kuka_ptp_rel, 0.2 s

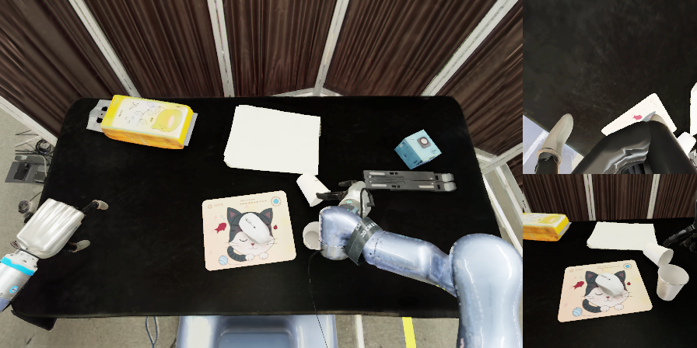R joints 70 -88 27 -79 46 73 -18, 482 -203 92, 56 59 -59, 47 -81 -35, 83, tips -22 77 134, -33 145 142, -31 77 86, -48 80 77, -59 83 58. L joints -37 -56 27 -88 83 89 0, 353 378 196, 13 -35 -93, 87 -42 27, 81, tips 11 82 130, 26 152 141, 27 84 83, 38 88 64, 54 84 56. Camera 223 -20 854, 37 2 -93, 2 -100 -1

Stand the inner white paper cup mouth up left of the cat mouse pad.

R: PTP_REL {A1 0.13, A2 -1.88, A3 -0.29, A4 1.77, A5 -0.81, A6 -0.21, A7 0.40}
R: GRIP(88.6)
L: GRIP(87.0)
